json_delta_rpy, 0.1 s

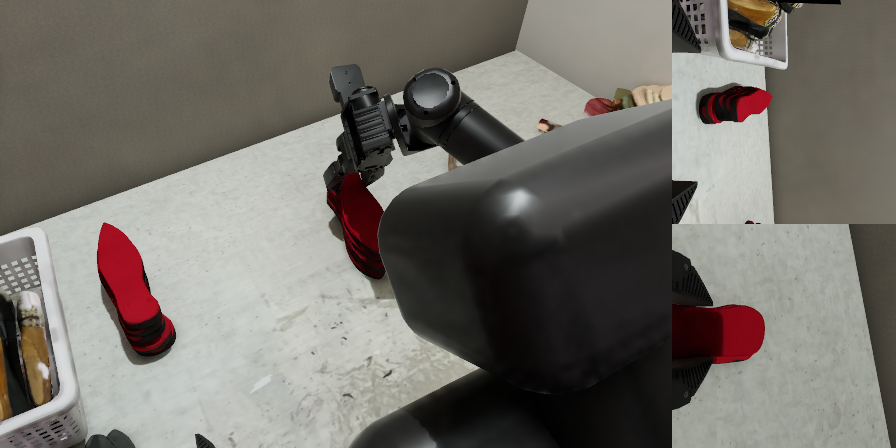R 630 -209 92, 45 -9 -89, -18 -98 1, 49. L 278 237 173, 96 -15 -24, -15 -99 0, 108. Camera -13 152 766, 61 -31 -73, -46 -89 0

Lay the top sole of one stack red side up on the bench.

{"right": {"position": {"x": -6.9, "y": 6.3, "z": 10.7}, "rotation": {"roll": -0.3, "pitch": 0.0, "yaw": 1.6}, "grip": 0.06}, "left": {"position": {"x": 11.2, "y": 2.5, "z": 0.2}, "rotation": {"roll": -1.7, "pitch": 2.2, "yaw": -0.5}, "grip": 0.93}}
